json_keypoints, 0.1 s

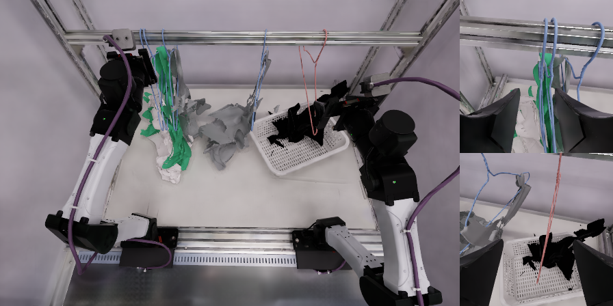R 266 -251 458, 97 24 -1, 24 -97 -1, 88. L 395 276 472, 99 13 1, 13 -99 2, 44. Camera -178 4 957, 50 2 -87, 2 -100 -1
{"right": {"points": [149.8, -279.3, 459.1, 253.4, -198.2, 458.7, 279.2, -303.0, 457.7]}, "left": {"points": [275.7, 260.2, 470.3, 398.8, 244.2, 472.5, 390.4, 307.8, 471.5]}}

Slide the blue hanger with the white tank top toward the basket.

{"right": {"points": [149.8, -279.3, 459.0, 253.4, -198.0, 458.6, 279.3, -303.2, 457.5]}, "left": {"points": [280.8, 257.6, 463.2, 403.8, 240.3, 461.0, 396.0, 304.1, 460.9]}}
